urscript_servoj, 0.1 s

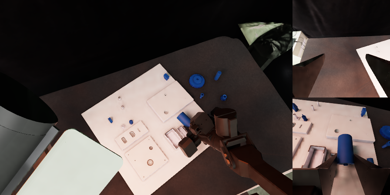R joints -5 75 22 7 -17 -20, 309 -226 48, 68 23 -69, 36 -93 5, 30. L joints -1 71 73 -44 0 1, 354 242 279, 74 -2 -67, -4 -100 -1, 86. Camera 151 -6 778, 39 -14 -91, -36 -93 -1
servoj([-0.0790, 1.3005, 0.3757, 0.1228, -0.2885, -0.3554]) # right
rq_move(167) # right
servoj([-0.0231, 1.2365, 1.2768, -0.7738, 0.0013, 0.0180]) # left
rq_move(0) # left

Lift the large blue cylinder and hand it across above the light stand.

servoj([0.1284, 1.3805, 0.4575, 0.2098, -0.1903, -0.2985]) # right
rq_move(187) # right
